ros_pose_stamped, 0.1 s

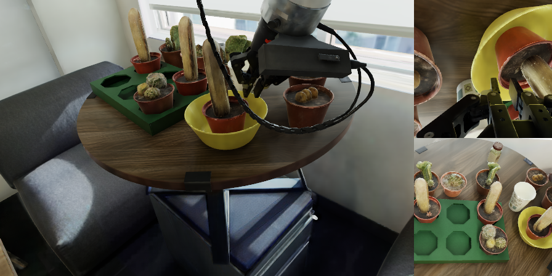R 636 -252 106, 7 47 -88, -80 55 23, 19. Camera 229 -578 379, 52 62 -59, 71 -70 -11
pose: {position: {x: 0.6364, y: -0.2517, z: 0.1062}, orientation: {x: -0.431, y: 0.869, z: 0.200, w: 0.139}}
gripper: {position: 0.0192}

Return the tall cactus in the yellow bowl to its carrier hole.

pose: {position: {x: 0.6370, y: -0.2438, z: 0.0918}, orientation: {x: -0.430, y: 0.869, z: 0.200, w: 0.138}}
gripper: {position: 0.0200}
